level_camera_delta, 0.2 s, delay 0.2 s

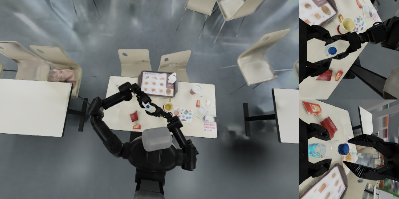R -23 1317 169, -78 47 41, 47 0 88, 61. L -21 1234 175, 33 84 -44, -80 0 -60, 56. Camera 1452, 0 98 18, 100 0 0

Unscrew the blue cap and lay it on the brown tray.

R501502500500500500460 L503507496500500500501
